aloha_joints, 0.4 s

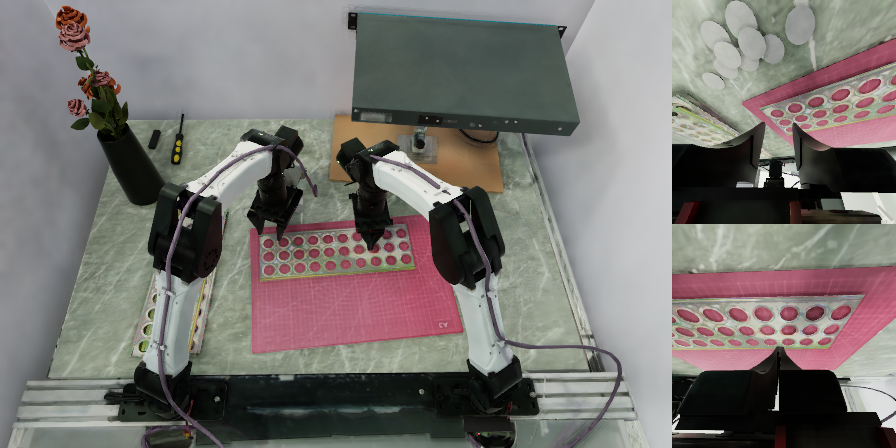R joints 31 127 104 -69 0 26, 330 -94 46, -2 -1 -100, 8 -100 1, 0. L joints -25 130 109 -70 0 -4, 363 132 46, 0 0 -100, -36 -93 0, 43. Camera -170 6 949, 52 -2 -85, -2 -100 1
[-0.440, 2.262, 1.906, -1.227, 0.001, -0.076, 0.50, 0.533, 2.219, 1.820, -1.197, -0.003, 0.452, 0.00]

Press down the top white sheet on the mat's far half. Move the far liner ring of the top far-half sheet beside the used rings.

[-0.438, 2.271, 1.891, -1.217, -0.003, -0.075, 0.51, 0.538, 2.215, 1.787, -1.168, -0.003, 0.457, 0.00]
